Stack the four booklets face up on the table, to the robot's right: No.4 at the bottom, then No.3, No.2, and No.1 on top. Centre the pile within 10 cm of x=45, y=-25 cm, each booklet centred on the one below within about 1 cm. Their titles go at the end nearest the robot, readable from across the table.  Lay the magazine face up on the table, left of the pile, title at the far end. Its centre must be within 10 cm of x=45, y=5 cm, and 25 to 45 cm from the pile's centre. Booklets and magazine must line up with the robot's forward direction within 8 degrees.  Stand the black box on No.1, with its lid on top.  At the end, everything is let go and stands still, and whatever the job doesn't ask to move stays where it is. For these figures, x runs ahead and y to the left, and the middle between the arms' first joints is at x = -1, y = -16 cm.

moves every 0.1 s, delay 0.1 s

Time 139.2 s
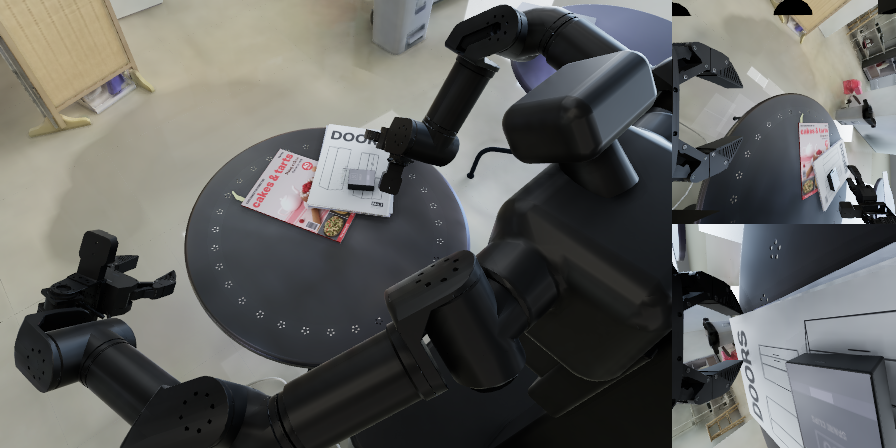C555 R531739490496568574404478515071e578627441 L406712372517571568592513464076e464651286

R503502500
R502501499
R502501500
R502501500
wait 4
R505498499
R509497498
R505478499501497498500
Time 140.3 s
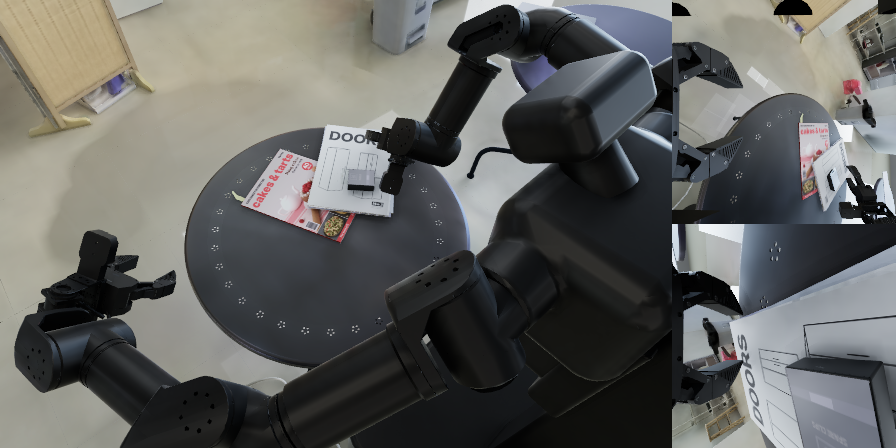C555 R533740489496568573404478515071e579626442 L406712372517571568592513464076e464651286

R499459500501495496500
R480467504502492494500
R466485506503489492500e486487489
R469495505503490492500e489500492
R472500506502492492500
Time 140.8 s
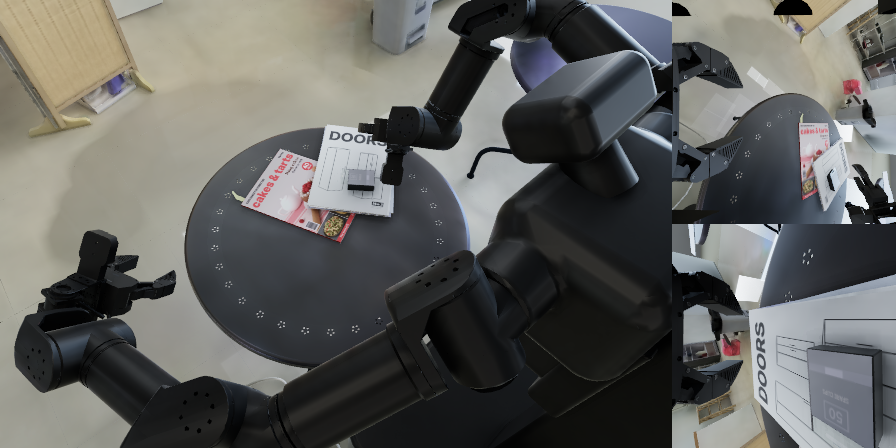C555 R525730489494567574401490501071e576617440 L406712372517571568592513464076e464651286

R467504505501490491500
R468502505502490493500
R470501506503491493506e493512495
R467504505502490491506e494517495
R471504503501491493500
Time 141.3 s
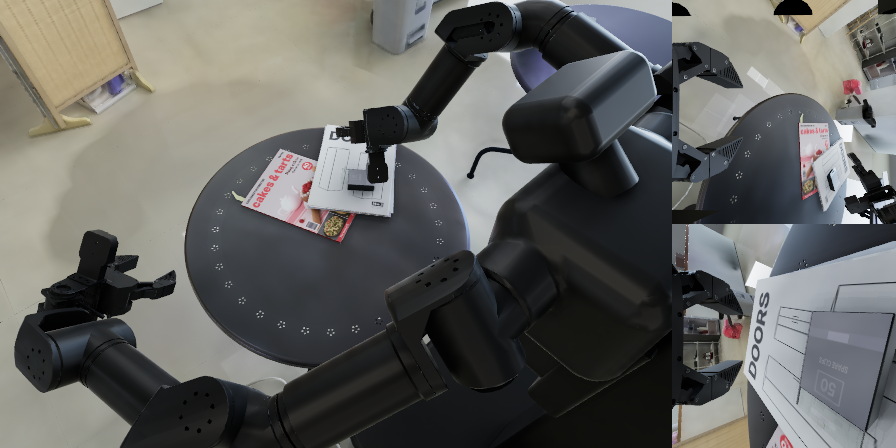C555 R509732491492568573402506484075e570622435 L406712372517571568592513464076e464651286

R469502503502491493500
R467504504502490491500
R469503505502491492500e498528495
R477506503501494495500
R483509501500496497500
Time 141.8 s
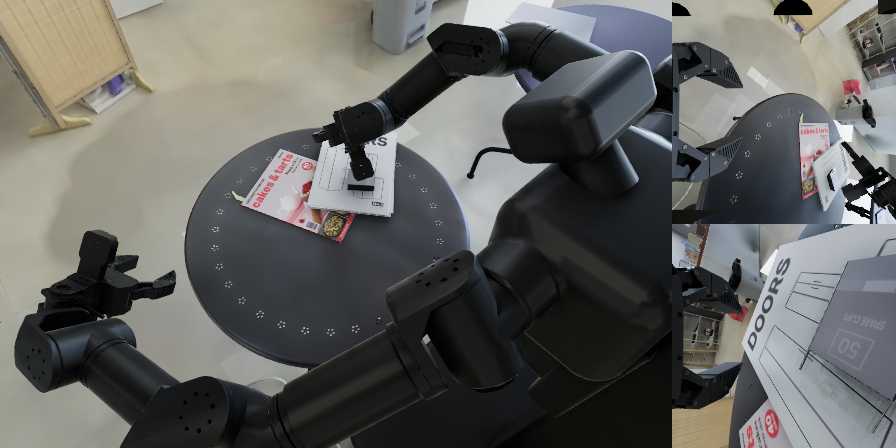C555 R495734493489567573407520468077e567632431 L406712372517571568592513464076e464651286

R485508500500496497500
R489506500500497498500
R495507500
R498508499
R499508498
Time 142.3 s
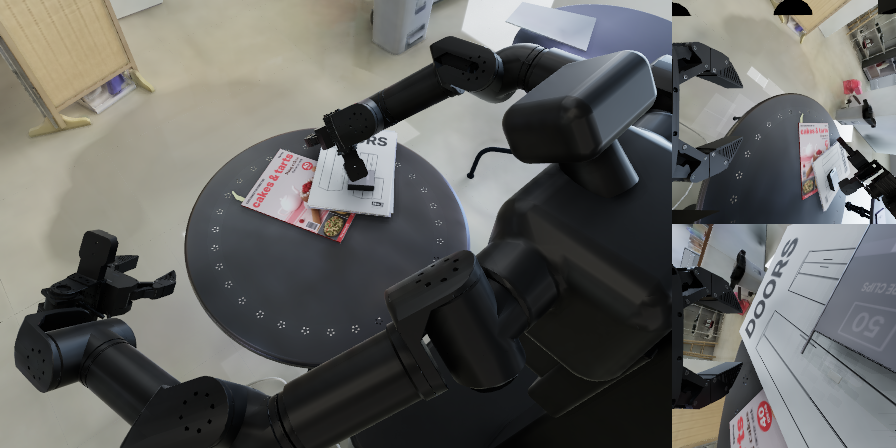C555 R491738494488567573409523464077e567641429 L406712372517571568592513464076e464651286

R499507499
R499505499
R499505499
R499505499
R500504499
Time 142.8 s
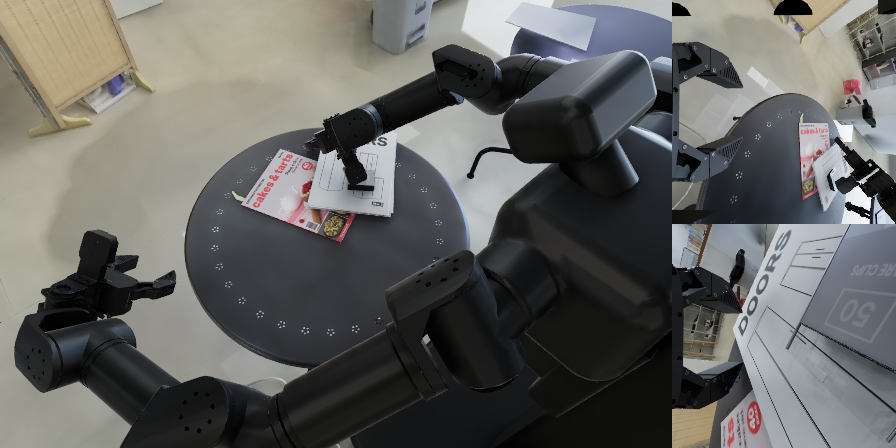C555 R491741494488567573409523464077e568645427 L406712372517571568592513464076e464651286

R500502498
R501502498
R501502498
R500502498
R500502498
R500502498
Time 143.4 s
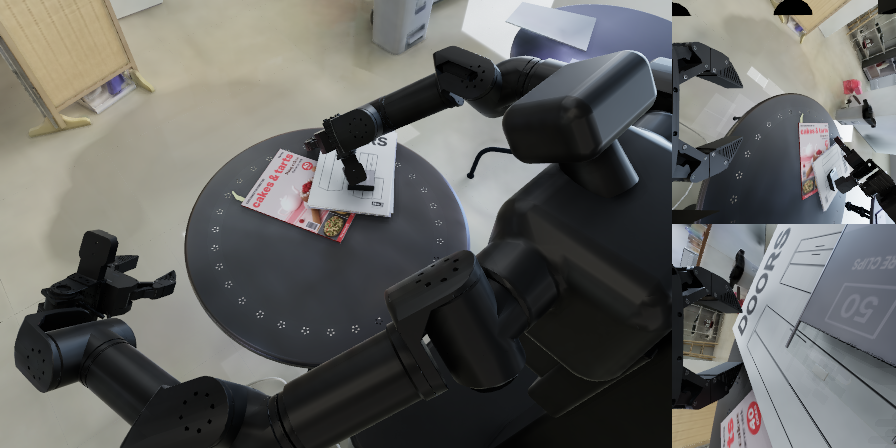C555 R490741494488567573409523465077e568646427 L406712372517571568592513464076e464651286

R500502498
R501502498
R501502498
R500502498
R500502499
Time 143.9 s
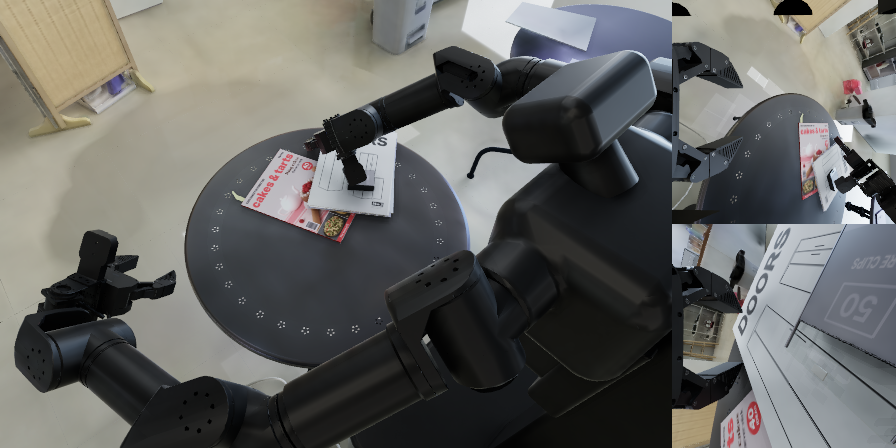C555 R490741494488567573409523465077e568646427 L406712372517571568592513464076e464651286

R500502499
R501502499
R501502498
R501502498
R501502498
